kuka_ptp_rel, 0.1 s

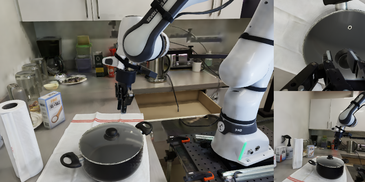R joints -59 -15 42 -155 28 149 -58, 134 407 424, -4 16 -99, -96 -29 -1, 33. Camera -520 463 795, 90 -16 -41, -18 -98 0

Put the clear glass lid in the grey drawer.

PTP_REL {A1 1.29, A2 -0.17, A3 -0.45, A4 -0.01, A5 0.74, A6 0.05, A7 -0.02}
GRIP(33.0)
